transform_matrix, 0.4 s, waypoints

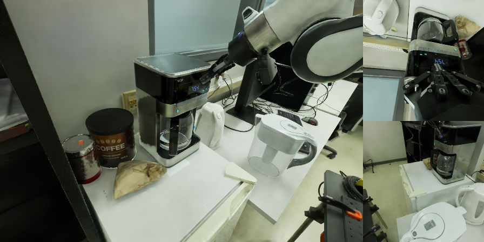R 672 55 466, 67 5 -74, -8 100 0, 0. Camera 436 523 645, 46 -70 -55, -81 -59 8
matrix: -0.737 -0.078 0.672 0.672 -0.057 0.997 0.054 0.055 -0.674 0.002 -0.739 0.466; gripper: 0.000

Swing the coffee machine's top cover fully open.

matrix: -0.738 -0.081 0.670 0.684 -0.061 0.997 0.054 0.054 -0.672 -0.001 -0.741 0.486
